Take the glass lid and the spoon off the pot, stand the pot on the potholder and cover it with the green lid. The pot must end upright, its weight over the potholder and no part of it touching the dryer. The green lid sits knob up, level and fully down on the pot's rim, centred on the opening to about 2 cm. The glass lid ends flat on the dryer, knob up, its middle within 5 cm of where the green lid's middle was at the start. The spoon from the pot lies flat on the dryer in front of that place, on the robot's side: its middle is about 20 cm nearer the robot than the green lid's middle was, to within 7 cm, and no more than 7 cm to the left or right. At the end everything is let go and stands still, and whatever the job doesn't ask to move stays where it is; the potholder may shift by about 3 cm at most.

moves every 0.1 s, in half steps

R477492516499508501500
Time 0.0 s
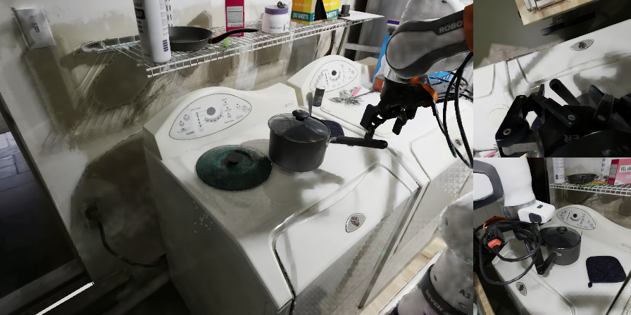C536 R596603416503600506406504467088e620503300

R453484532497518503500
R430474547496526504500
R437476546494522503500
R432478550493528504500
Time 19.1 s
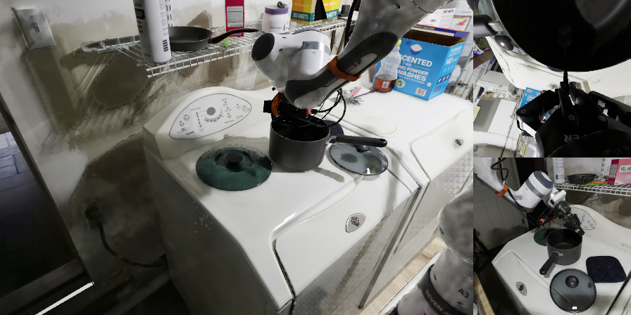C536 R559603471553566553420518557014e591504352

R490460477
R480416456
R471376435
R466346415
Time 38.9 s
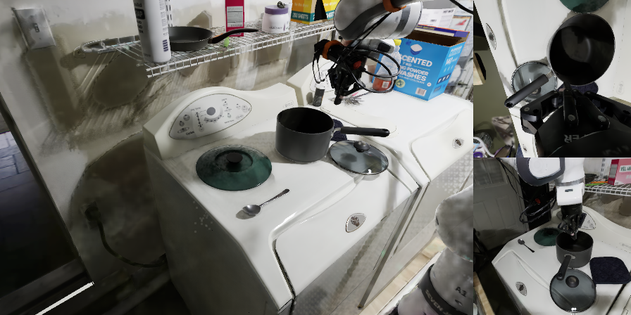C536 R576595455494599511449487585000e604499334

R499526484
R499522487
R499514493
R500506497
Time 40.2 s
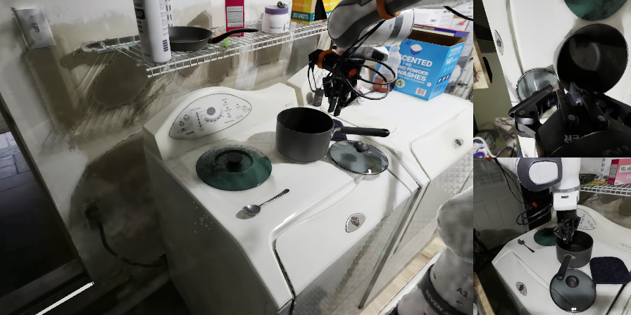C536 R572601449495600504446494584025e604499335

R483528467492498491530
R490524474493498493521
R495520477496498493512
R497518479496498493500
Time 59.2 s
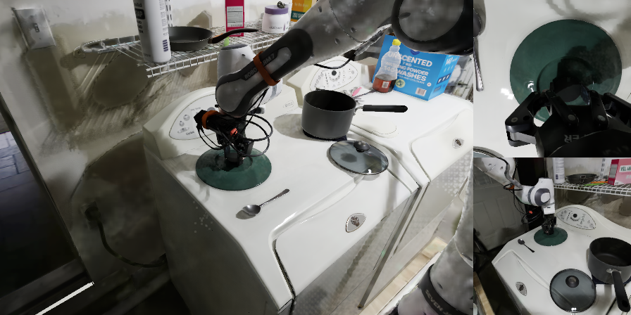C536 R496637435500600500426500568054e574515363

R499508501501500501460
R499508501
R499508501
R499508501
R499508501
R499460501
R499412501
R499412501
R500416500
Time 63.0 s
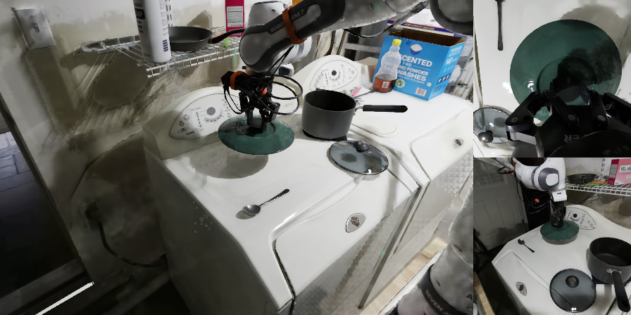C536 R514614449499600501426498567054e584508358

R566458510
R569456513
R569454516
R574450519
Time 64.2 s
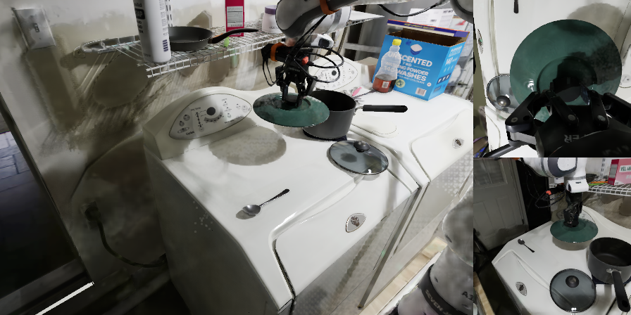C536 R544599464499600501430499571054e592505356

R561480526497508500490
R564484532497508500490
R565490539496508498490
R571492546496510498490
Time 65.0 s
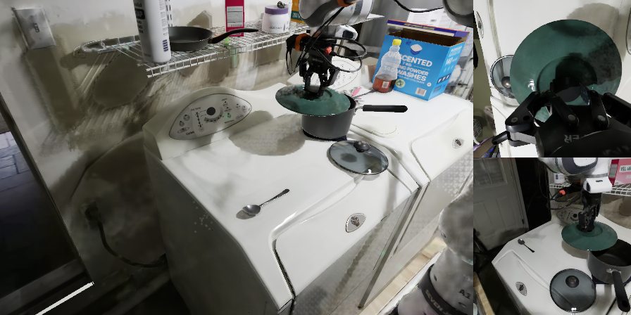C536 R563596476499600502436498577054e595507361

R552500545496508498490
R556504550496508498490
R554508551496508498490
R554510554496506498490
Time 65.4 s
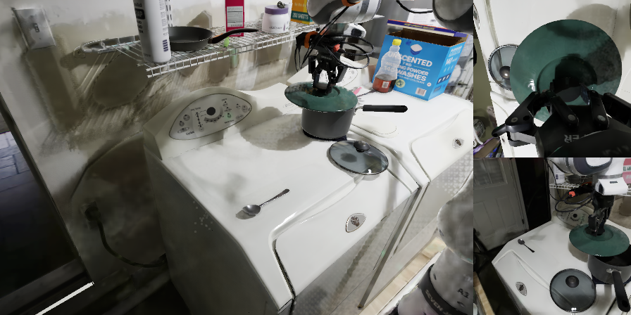C536 R572596483499600502439498579054e596510365

R550510549496506498490
R543514545496504498490
R535516536
R527516530
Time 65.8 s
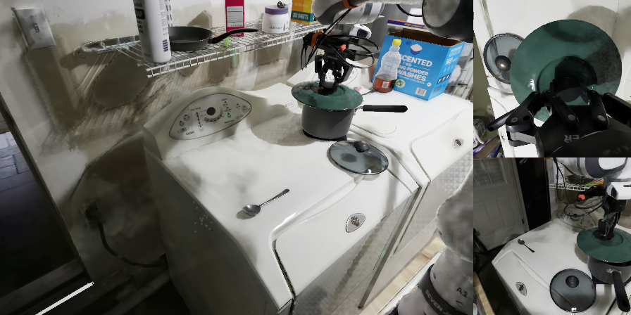C536 R578598490499600502440498580054e596513370

R521516524
R517512519
R516510515
R518508514
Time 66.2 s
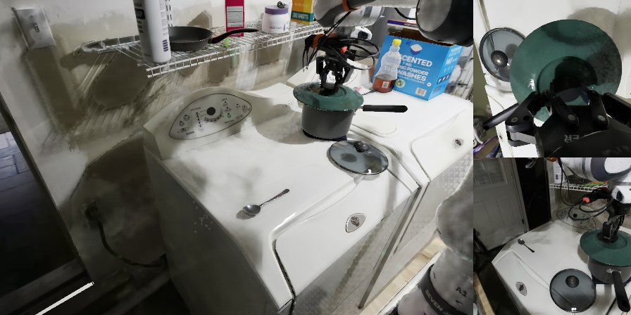C536 R580600493500600502440498580054e596515373

R518508514
R519508512
R514508509
R510506505
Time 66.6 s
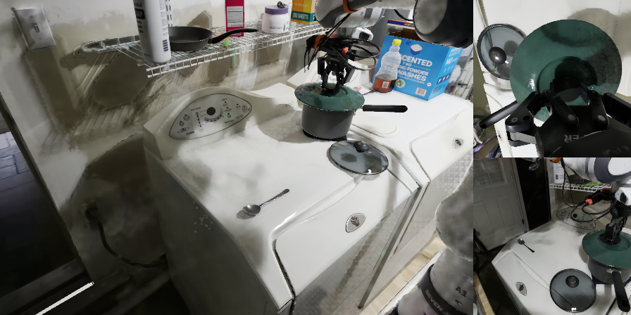C536 R582601494500600502440498580054e596516375

R507504502
R506502500
R506500497
R506500500
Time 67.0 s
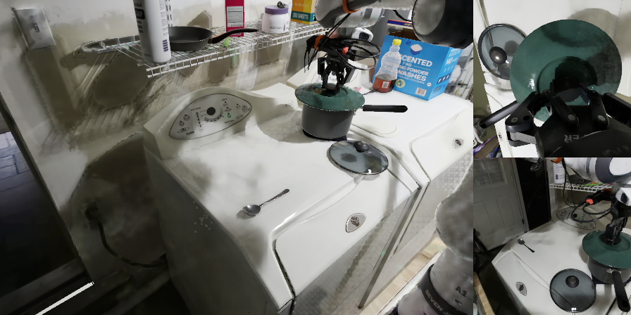C536 R582601494500600501440499580054e596516375

R504500502
R503502500
hold
hold
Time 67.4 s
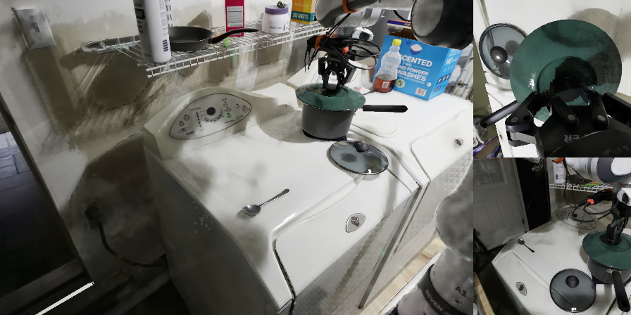C536 R583601494500600500440500580054e596517376

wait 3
R498514504
R497528508
R495536512
R494538514
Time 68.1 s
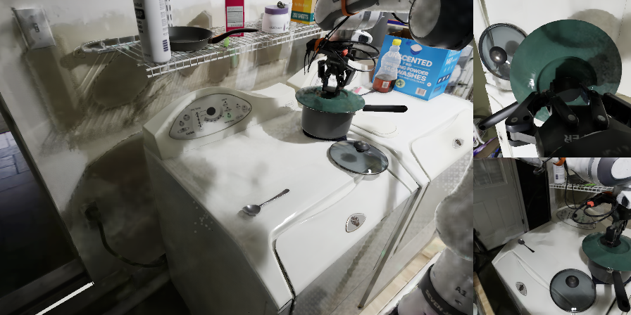C536 R583604494500600499440501580054e596518377

R493530517
R493522519
R493516517
R494514514
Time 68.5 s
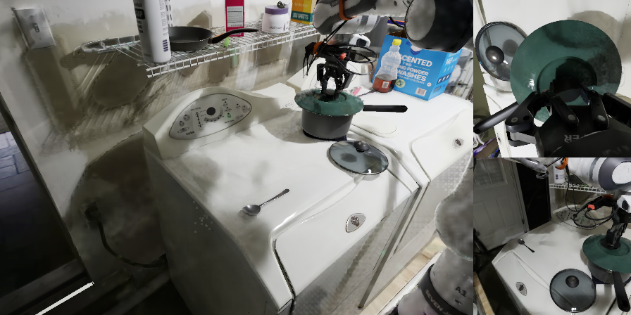C536 R583607495501600498440502580054e596519378

R495514512504500502520
R494512511504500502520
R494512511504502502520
R494514508504502502515
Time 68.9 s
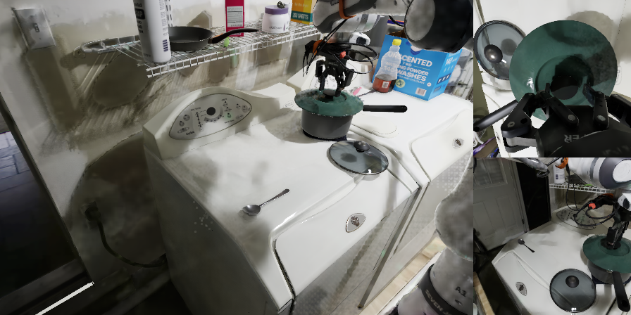C536 R582605496500600500440501580072e596519379

R497524503501502501505
R497526500
R499524499
R500518497
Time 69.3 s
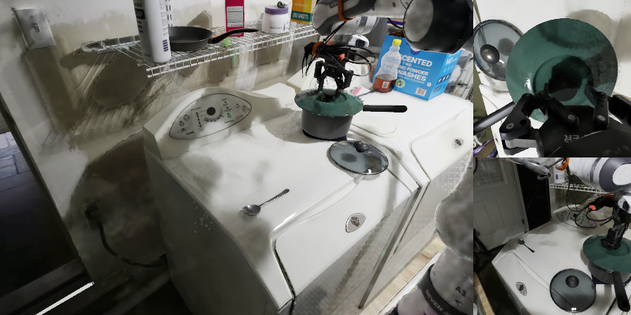C536 R582608497500600500440500580074e596520379

R500510497
R499502496
R500496497
R500496497
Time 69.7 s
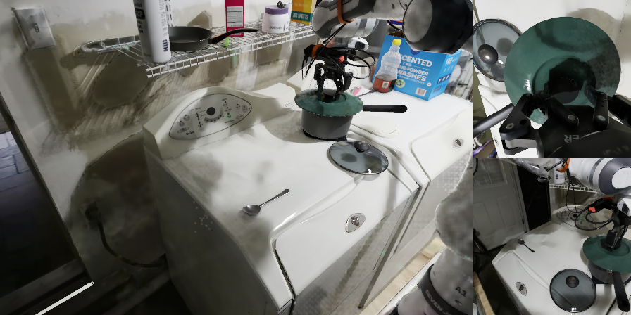C536 R582609497500600500440500580074e596520379

R500462494
R500430494500500500500
R507416475500492500500
R515414451497486500500
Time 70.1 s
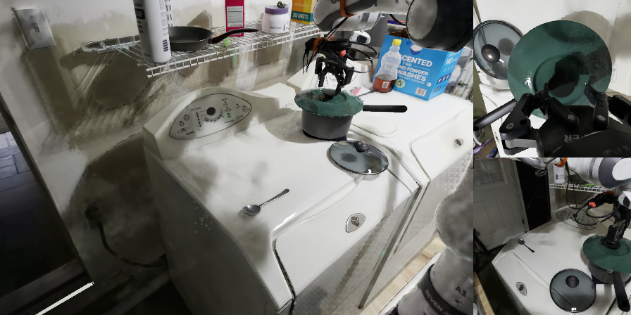C536 R582604497499600502441498580074e596518378

R526436425497478500508
R536460403496470498508
R544480388496466498506
R537490404497470497500
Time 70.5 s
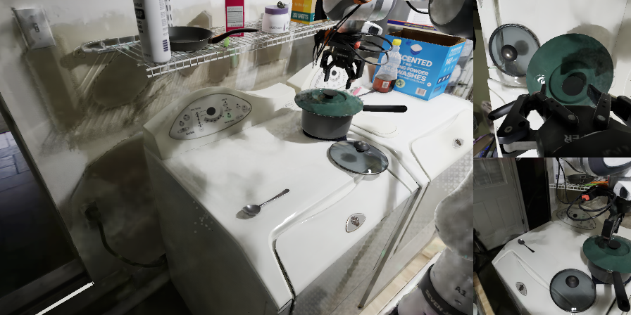C536 R585596487498600501432498574082e599511368

R537502407500468497505
R539516406503464497505
R542524403503460497505
R545532400503458497500
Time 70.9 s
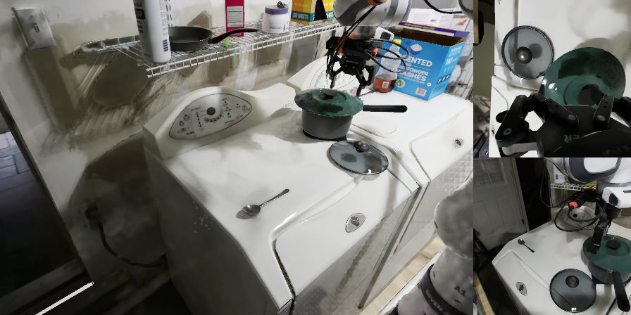C536 R589598475496600500422497563088e601505358

R546536399503458497500
R543538399504456496500
R535528422504466496500
R535534428504468496500
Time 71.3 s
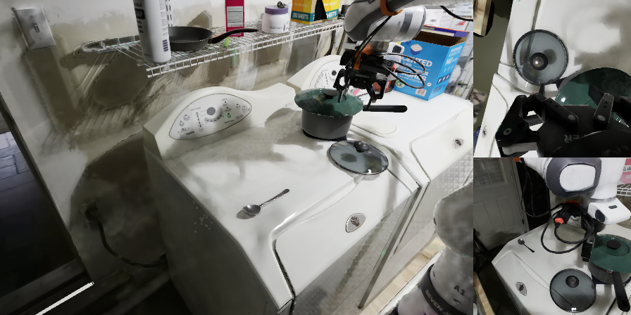C536 R593604463495600500413496550087e604502349

R535540431504466496500
R536548432504466496500
R534538445504472496500
R531536456504478496500
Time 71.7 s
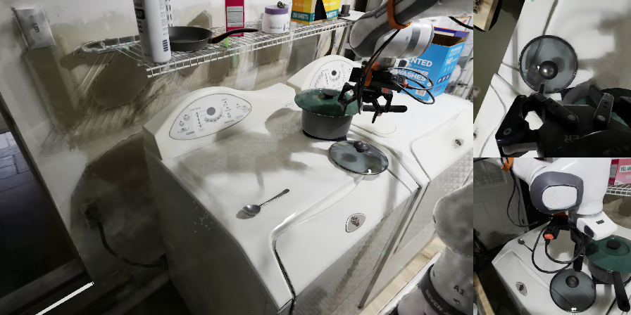C536 R596612455495600501408495540087e605500344

R527530467504482496500
R525528474502484496500
R524526479502486496500
R523520484502486496500
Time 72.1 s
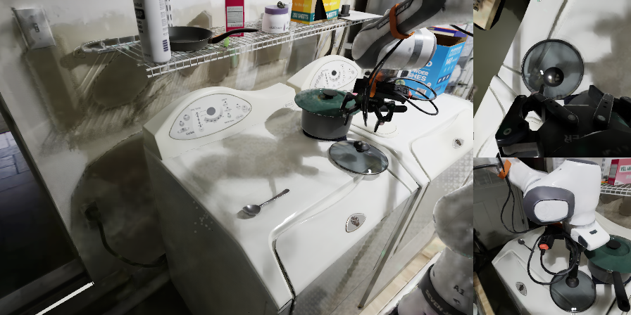C536 R597618451495600501407495536087e606500342

R522514488503488497500
R522510491503488497500
R520510493503490497500
R519508491503490497500
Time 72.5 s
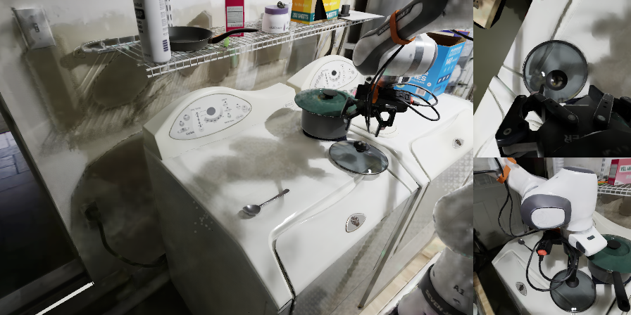C536 R598621449495600501406495534087e606500342

R517508492503490497500
R514504495503490497500
R514498498502492496500
R514494501502492496500
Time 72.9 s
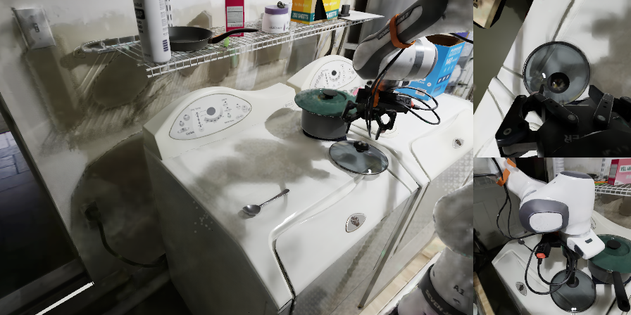C536 R598622448495600501406495533087e606500342

R514492501502492496500
R514492501502492496500
R514492501502492496500
R513492502501492499500
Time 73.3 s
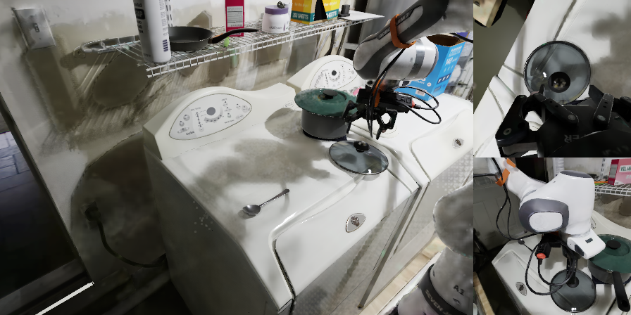C536 R599622448496600502405495532087e606500342

R508494500
R506496500
hold
hold
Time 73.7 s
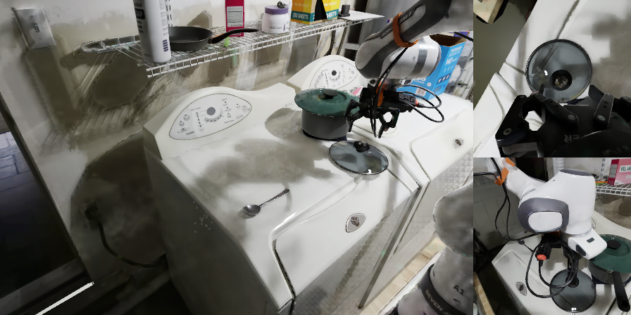C536 R600621449496600502405495530087e606500341

hold
hold
R500530500500510497490
R503560503499518496490
R504570504500520494492
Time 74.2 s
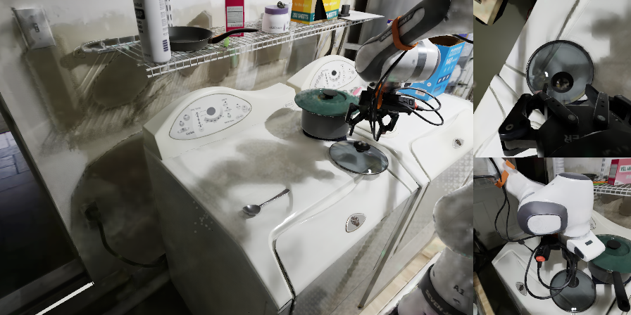C536 R601624448496600502405496532077e606500342

R502568509499518496500
R501558513500512497500
R499542514501510499500
R499530514501508499500
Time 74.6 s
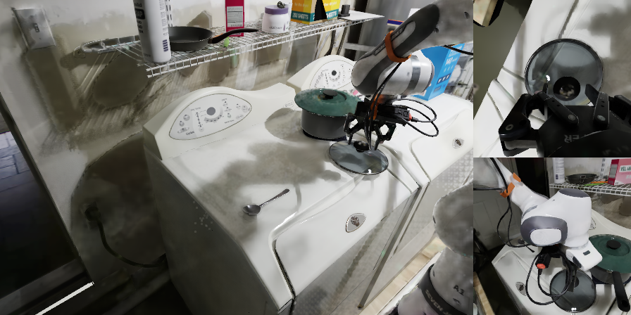C536 R601632448498600502406497535077e605501347

R498520513501508499460
R497512511500508500460
R497510511500508500460
R497508511500508500460
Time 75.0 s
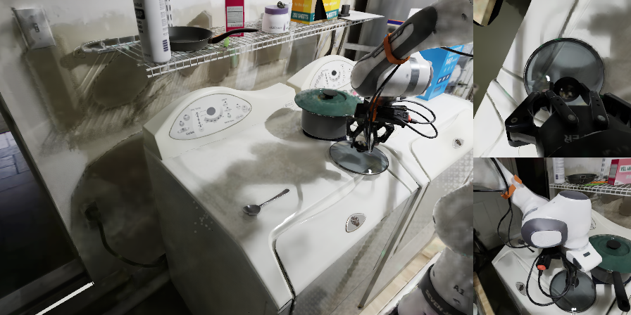C536 R602633448498600502406497535055e605501348

R497508511500508500460
R497508511500508500460
R497508511500506500460
R497508511
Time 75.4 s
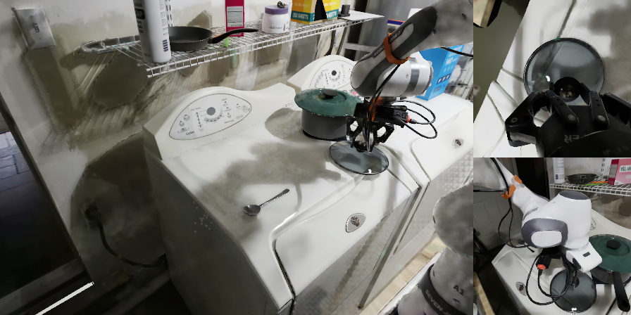C536 R602633448498600502407497537055e605501348

R497508508
R495508507
R496508504
R500486492
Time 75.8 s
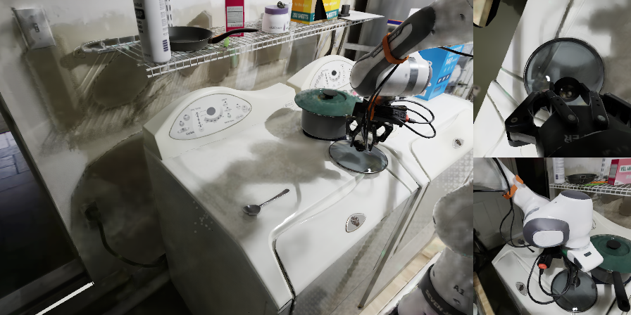C536 R602633449498600502408497538055e605502348

R504462480
R507440469
R509416459
R510418461
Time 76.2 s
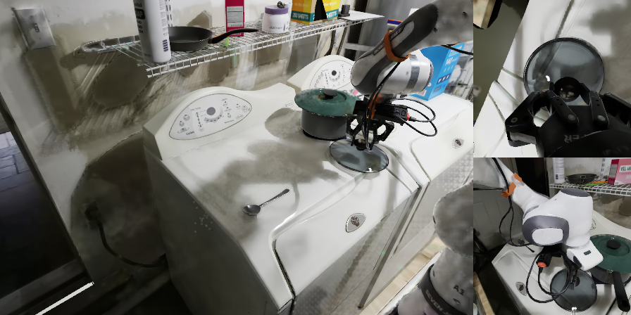C536 R601630448498600502408497538055e605501347

R512428465
R510446469
R510462469
R510468472
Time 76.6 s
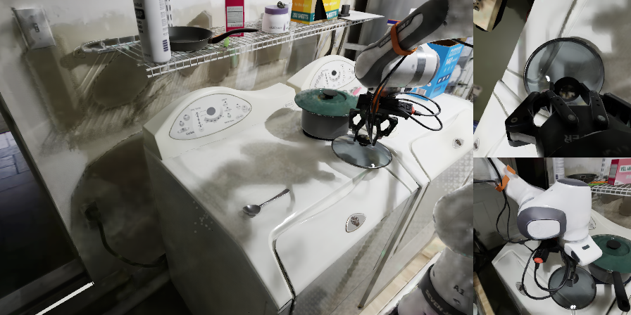C536 R602626446498600502408497538055e606500342

R508470479
R505472488
R503480494
R501490499
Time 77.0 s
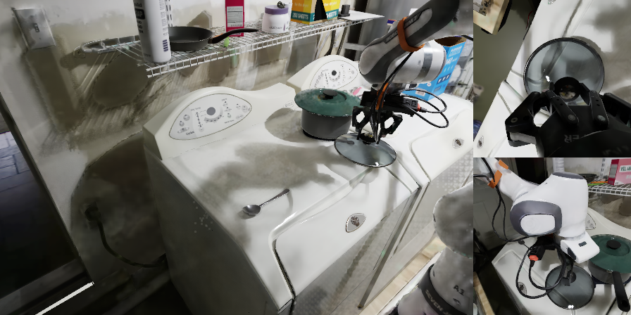C536 R603622444498600502407497538055e607499338

hold
R500504503
R501506504
R500504506
R500504506
R475504490
R449504473
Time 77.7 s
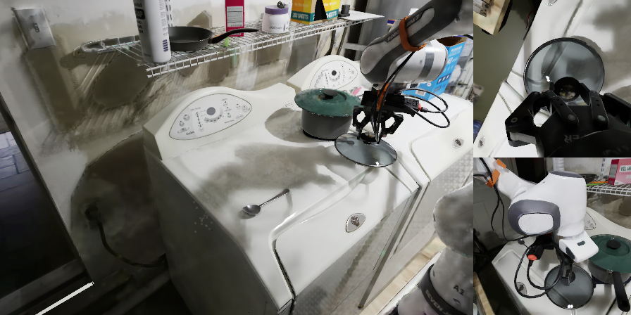C536 R603622443498600502408497538055e607499337

R426504457
R431500460
R422494465
R418490475
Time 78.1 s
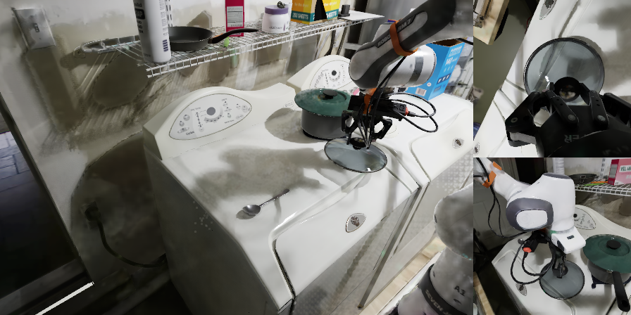C536 R592623438498600500408499538055e606499335

R408490478
R423492483
R420494489
R415496493
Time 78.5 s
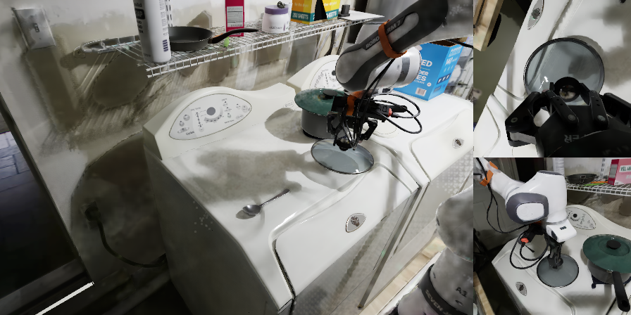C536 R580623435499600500407499538055e605499334

R405496497
R418496502
R412496507
R406498512501502501490
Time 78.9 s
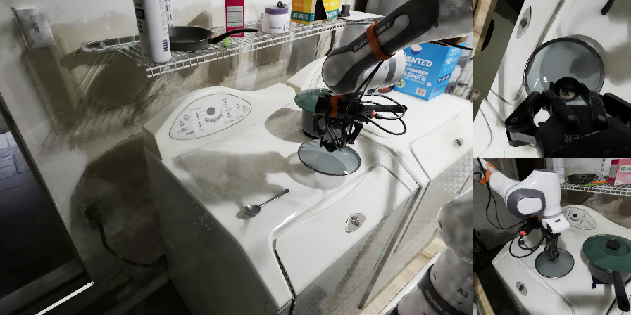C536 R569622433500600501407499538055e603499334

R394500514
R409502515
R407504514
R407504514
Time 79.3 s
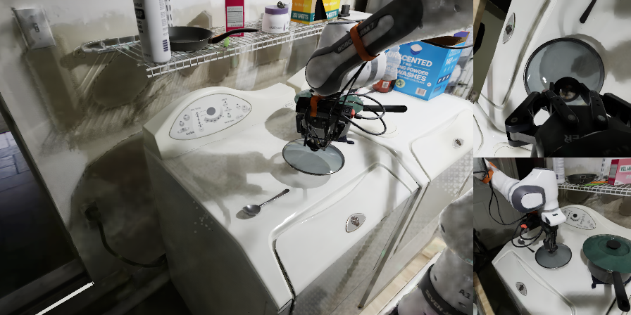C536 R558622433500600502408499538055e601499336

R397504512
R412504513
R409504510
R406504509
